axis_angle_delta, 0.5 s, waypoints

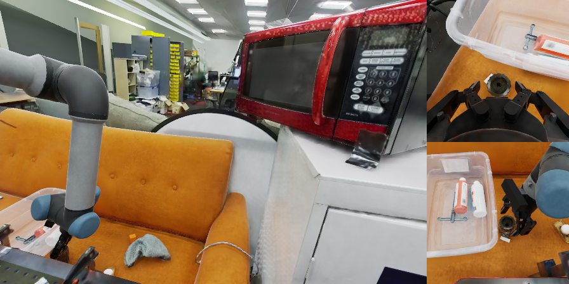R 377 106 67, -22 41 -88, 93 37 -5, 85. Camera -121 -559 788, 93 17 -34, 21 -98 8

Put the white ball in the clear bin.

position: 1.2 -2.6 4.2; rotation: 0.66 -0.05 0.75 0.3; gripper: 5.4
